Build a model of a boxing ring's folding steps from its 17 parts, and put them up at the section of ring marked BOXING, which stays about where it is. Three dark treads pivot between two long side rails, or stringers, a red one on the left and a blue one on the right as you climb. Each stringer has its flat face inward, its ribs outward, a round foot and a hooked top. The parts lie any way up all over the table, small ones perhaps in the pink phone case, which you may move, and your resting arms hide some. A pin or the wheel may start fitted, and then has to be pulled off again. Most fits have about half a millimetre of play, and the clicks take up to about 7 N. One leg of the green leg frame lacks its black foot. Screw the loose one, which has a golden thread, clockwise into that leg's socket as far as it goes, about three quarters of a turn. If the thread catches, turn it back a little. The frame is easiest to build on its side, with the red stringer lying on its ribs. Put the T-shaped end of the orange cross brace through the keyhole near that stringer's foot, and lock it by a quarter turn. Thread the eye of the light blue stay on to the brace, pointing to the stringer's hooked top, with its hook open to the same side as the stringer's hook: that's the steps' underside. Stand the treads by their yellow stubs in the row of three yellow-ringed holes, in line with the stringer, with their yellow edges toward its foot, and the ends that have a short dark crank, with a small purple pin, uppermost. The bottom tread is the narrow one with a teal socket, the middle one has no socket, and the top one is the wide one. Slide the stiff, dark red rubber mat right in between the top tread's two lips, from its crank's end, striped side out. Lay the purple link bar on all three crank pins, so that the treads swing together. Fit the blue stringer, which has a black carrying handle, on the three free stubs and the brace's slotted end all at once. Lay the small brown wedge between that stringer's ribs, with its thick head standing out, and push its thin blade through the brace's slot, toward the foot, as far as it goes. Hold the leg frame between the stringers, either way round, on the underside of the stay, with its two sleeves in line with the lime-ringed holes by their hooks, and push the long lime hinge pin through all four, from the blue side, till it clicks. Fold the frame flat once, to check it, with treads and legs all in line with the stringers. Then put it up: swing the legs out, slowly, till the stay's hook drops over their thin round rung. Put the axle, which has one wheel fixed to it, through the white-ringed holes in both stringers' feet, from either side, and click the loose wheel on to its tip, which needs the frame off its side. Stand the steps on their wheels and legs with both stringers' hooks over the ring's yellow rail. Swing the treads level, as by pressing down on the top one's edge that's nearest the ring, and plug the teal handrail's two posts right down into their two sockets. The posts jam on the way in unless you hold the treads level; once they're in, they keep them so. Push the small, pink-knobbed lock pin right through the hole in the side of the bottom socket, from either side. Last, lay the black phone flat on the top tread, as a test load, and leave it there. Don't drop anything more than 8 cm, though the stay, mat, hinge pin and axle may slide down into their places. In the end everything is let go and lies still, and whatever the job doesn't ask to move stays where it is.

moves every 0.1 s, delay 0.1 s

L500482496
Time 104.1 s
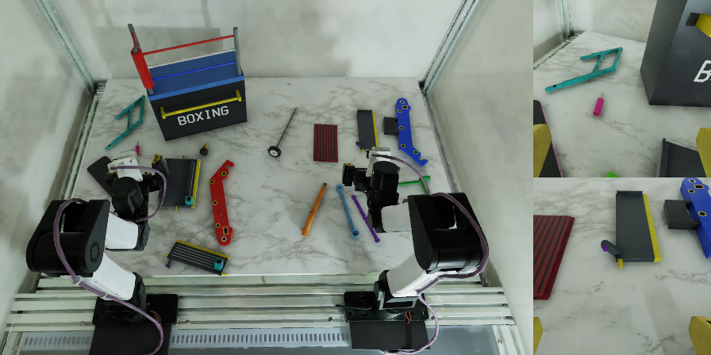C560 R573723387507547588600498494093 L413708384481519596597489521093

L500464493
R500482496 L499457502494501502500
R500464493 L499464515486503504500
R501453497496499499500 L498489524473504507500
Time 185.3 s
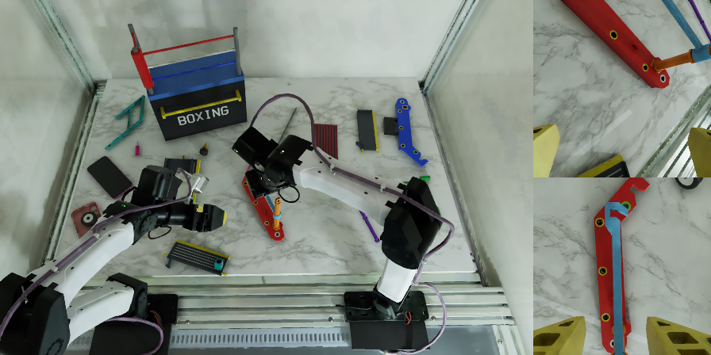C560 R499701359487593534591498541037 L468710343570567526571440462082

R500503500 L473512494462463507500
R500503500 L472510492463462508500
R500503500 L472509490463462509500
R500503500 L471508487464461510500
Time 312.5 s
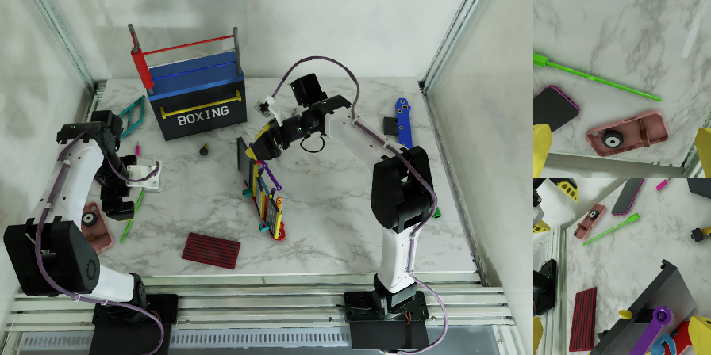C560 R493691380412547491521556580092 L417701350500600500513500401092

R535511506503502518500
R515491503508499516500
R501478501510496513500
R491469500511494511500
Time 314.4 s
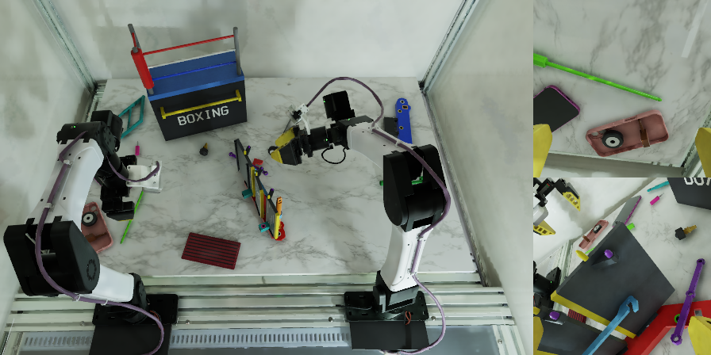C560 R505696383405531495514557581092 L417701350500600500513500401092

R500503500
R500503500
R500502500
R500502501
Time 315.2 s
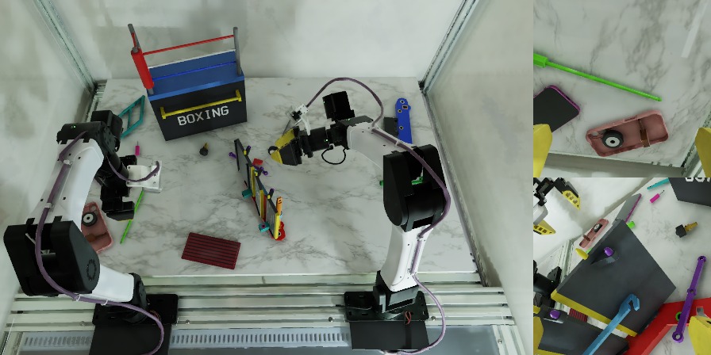C560 R505697382405531494514558580092 L417701350500600500513500401092

hold
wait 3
L513504494500503500500
L527507488500505500500
L538510484500508500500
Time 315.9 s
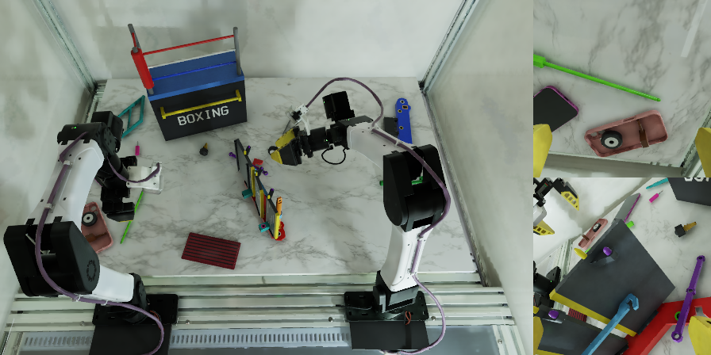C560 R505697382405532495515558580092 L418702348500600499512499401092

L530506490501505500500
L529506491502503499500
L531508491502502499500
L539510486502504499500
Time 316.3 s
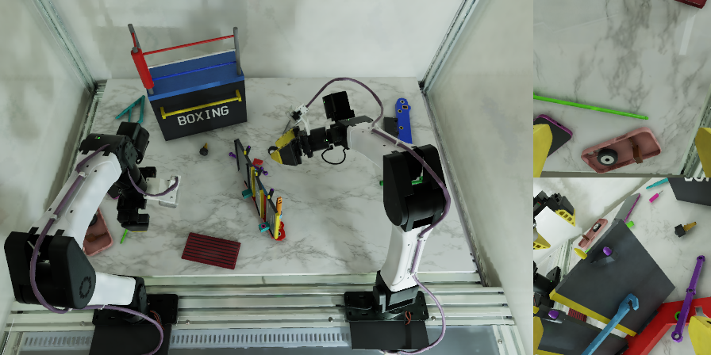C560 R505697382405532495515558580092 L428705343499600498502498400092

L530507491
L529507492502501499500
L532507491502501499500
L540510487502504499500
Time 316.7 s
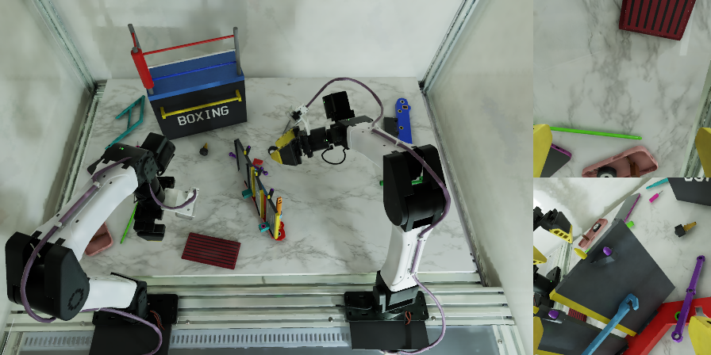C560 R505697382405532495515558580092 L438708339499600499494498400092

L530507490
L529507491502501498500
L531507491502501498500
L535508489502503498500
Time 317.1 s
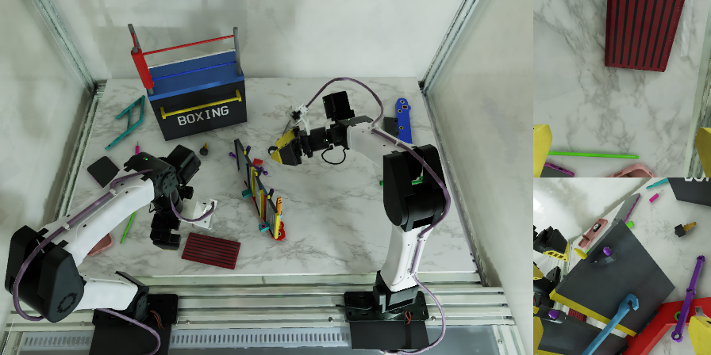C560 R505697382405532495515558580092 L447710334499600499487499401092

L532508490501502499500
L526508493500500499500
L522509495
L519508496500499500500
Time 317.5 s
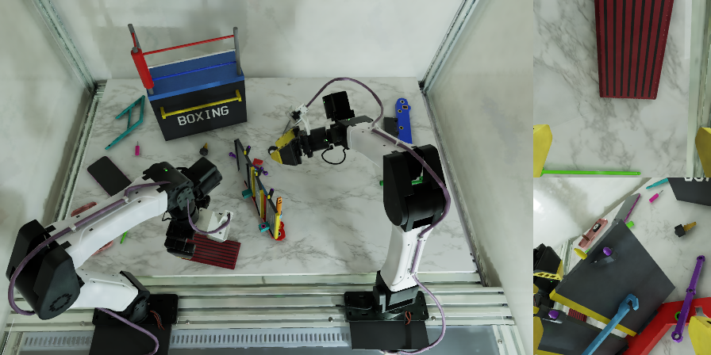C560 R505697382405532495515558580092 L456712330500600500480500402092

L517507497
L515507497500499500500
L513506498499500500500
L513506498
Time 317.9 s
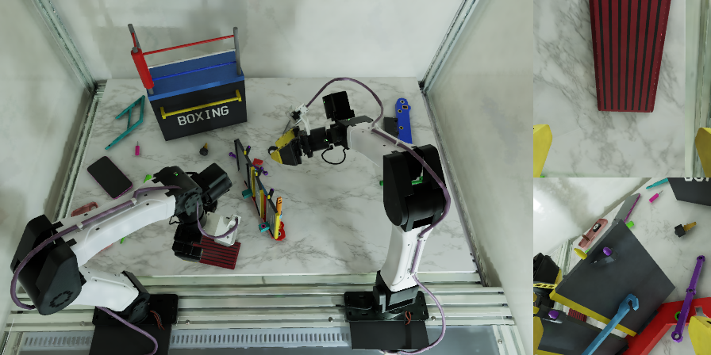C560 R505697382405532495515558580092 L460713328500600500479500402092

L513506497
L513505498500500499500
L511504499
L508503501
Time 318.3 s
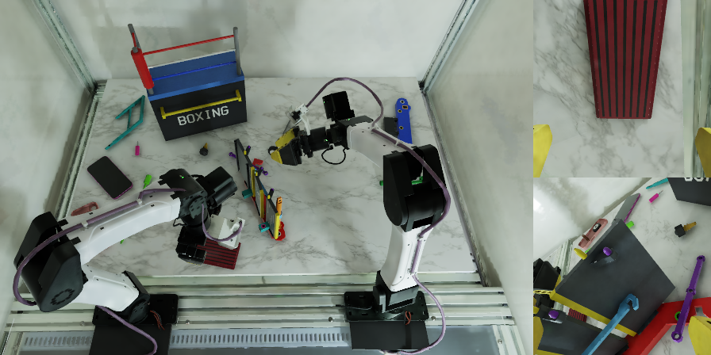C560 R505697382405532495515558580092 L462714327500600500478500402092

L507503501
L506503500
L506503500
L505503500
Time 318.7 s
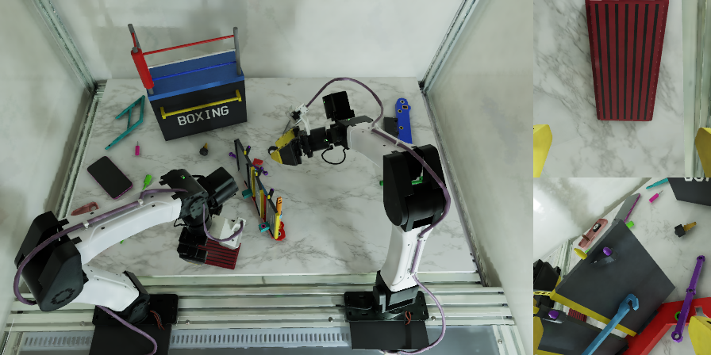C560 R505697382405532495515558580092 L463714327500600500478500402092

L504501501
L503500501
L502499500
L502499500
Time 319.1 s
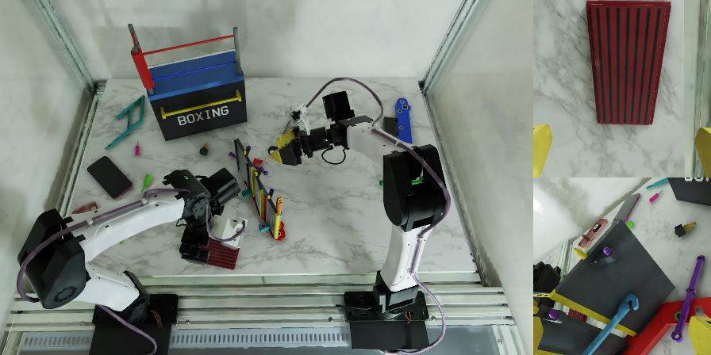C560 R505697382405532495515558580092 L464715328500600500479500402092

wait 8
L501505500
L501512500
L501518499
L498524497
L496527495
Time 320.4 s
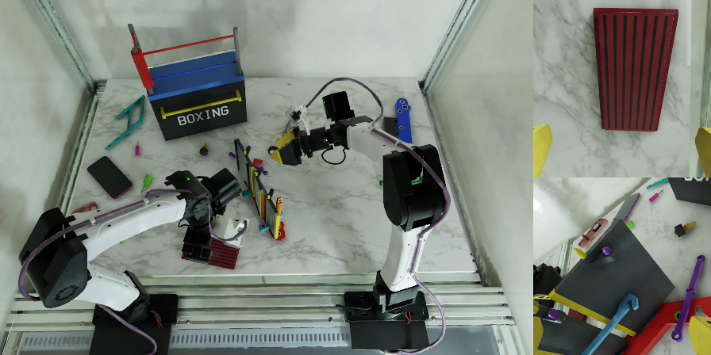C560 R505697382405532495515558580092 L465717328501600501479502402092

L497526496
L498522497
L498519497
L497517497
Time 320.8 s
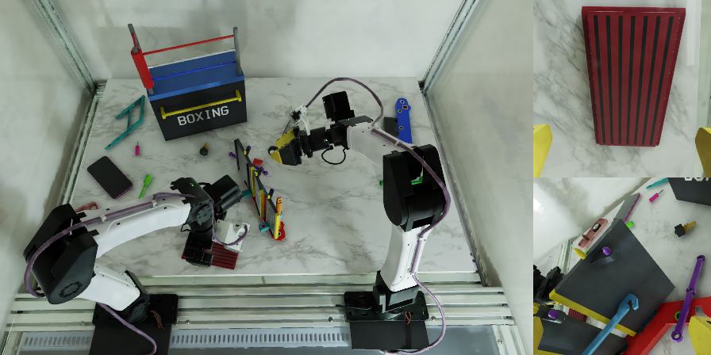C560 R505697382405532495515558580092 L465723328501600501479501402092

L496517496
L496517496
L496517496
L495517495
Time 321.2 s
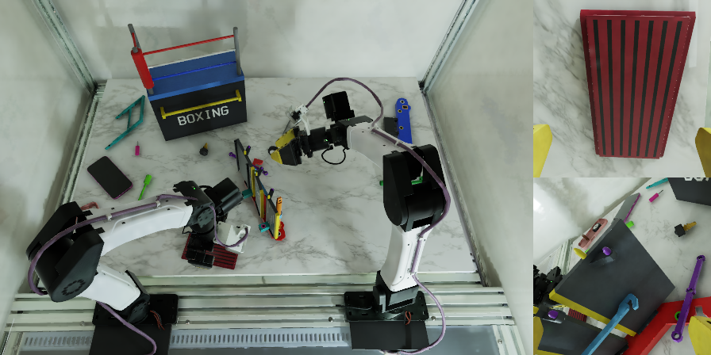C560 R505697382405532495515558580092 L465726328501600502479502402092

L495517495
L494516495
L495516495
L495515495
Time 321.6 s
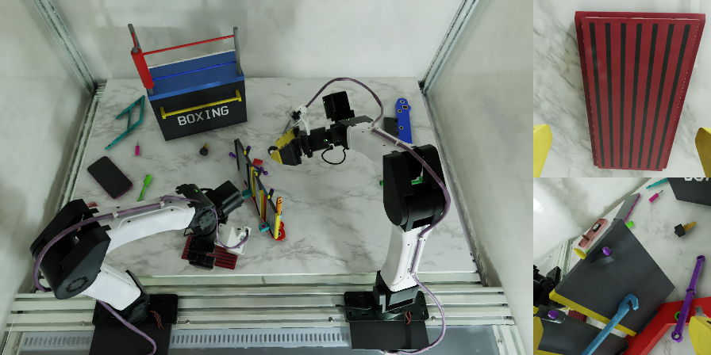C560 R505697382405532495515558580092 L465730329501600502479502402092

L494515495
L494515495
L494516495
L494516495
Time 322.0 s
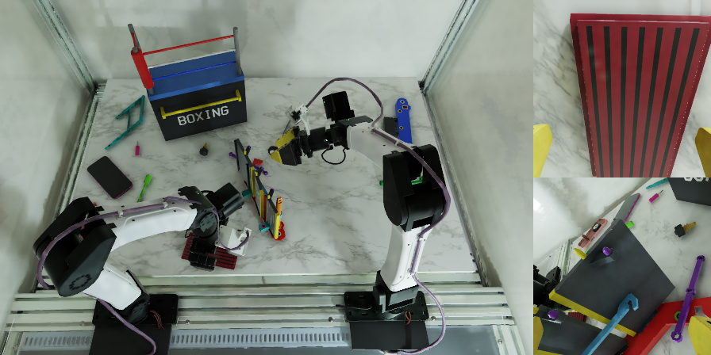C560 R505697382405532495515558580092 L465732329501600502479502402092

L494516494
L493512494
L493509494
L493507494
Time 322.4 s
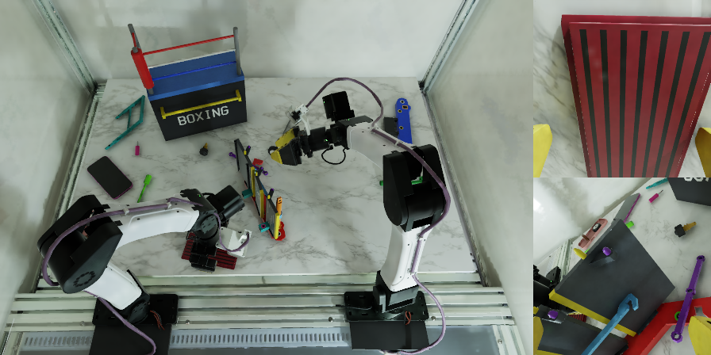C560 R505697382405532495515558580092 L466735329501600502479502402092

L493507494
L492507494498500502500
L494505495
L496503497
